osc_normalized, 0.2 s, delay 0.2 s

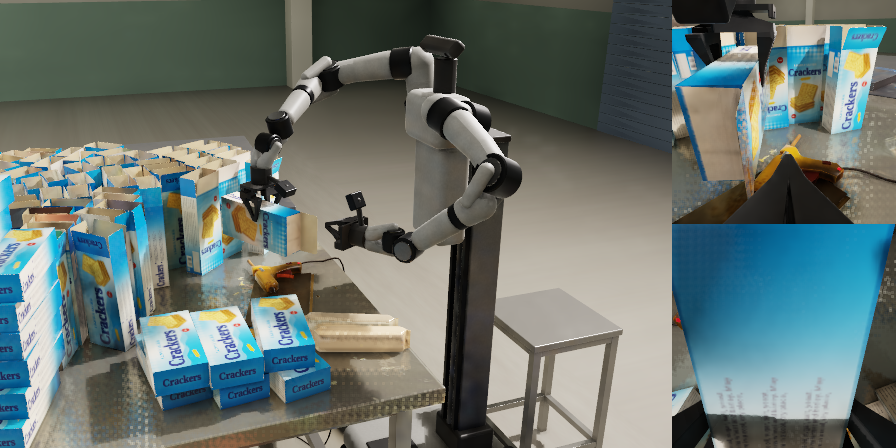R 478 -68 237, 0 0 -100, 87 49 0, 56. L 335 56 229, 48 -88 -1, -88 -48 -1, 0. Camera 919 1697 871, -32 -88 -34, -94 35 0

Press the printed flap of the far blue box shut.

[0.000, 0.000, 0.000, 0.000, 0.000, 0.000, -0.11, 0.173, 0.044, 0.007, -0.003, -0.003, 0.000, 1.00]
